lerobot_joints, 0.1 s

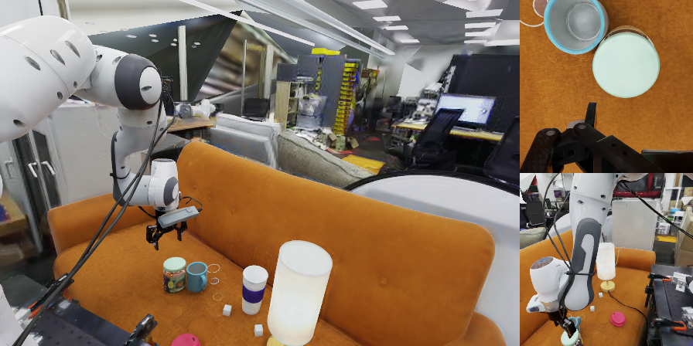R joints 5 58 8 -106 -19 162 -40, 568 156 197, -1 -1 -100, -92 38 0, 88. Camera -75 -454 820, 87 34 -34, 39 -92 7
{"j1.pos": 5.3, "j2.pos": 57.7, "j3.pos": 8.2, "j4.pos": -105.7, "j5.pos": -19.2, "j6.pos": 161.7, "j7.pos": -39.8, "grip.pos": 100}

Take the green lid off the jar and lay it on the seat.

{"j1.pos": 4.6, "j2.pos": 59.5, "j3.pos": 8.8, "j4.pos": -103.9, "j5.pos": -19.8, "j6.pos": 162.0, "j7.pos": -41.9, "grip.pos": 100}
